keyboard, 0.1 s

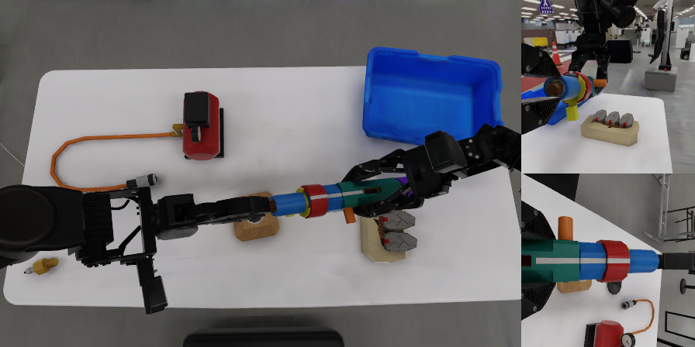R 162 647 137, -78 61 -16, -20 0 98, 46. L -6 580 103, 92 34 18, -34 94 -6, 23. Camera 849, -1 96 27, 100 1 0

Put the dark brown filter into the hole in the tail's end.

R> x11 L> a1 f1 s1 x11
